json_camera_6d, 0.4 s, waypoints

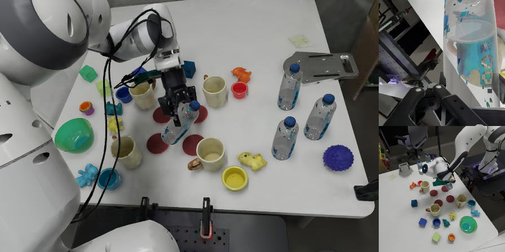R -15 -17 819, 25 94 25, 67 -35 65, 62. Camera 856, -17 -54 -83
{"arm": {"position": [-0.015, -0.017, 0.819], "rotation": [-0.697, -0.008, 0.718, 0.674, -0.351, 0.650], "gripper": 0.062}}

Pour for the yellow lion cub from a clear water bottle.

{"arm": {"position": [-0.007, -0.016, 0.829], "rotation": [-0.441, 0.128, 0.888, 0.709, -0.557, 0.433], "gripper": 0.023}}
